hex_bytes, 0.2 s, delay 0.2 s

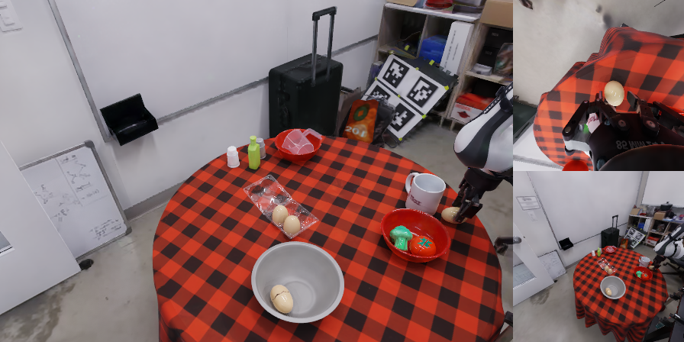R 517 686 643, -13 99 5, -39 -1 -92, 60. Camera 721, -3 63 78, 100 4 0

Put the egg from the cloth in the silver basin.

8007FE81C800800800513
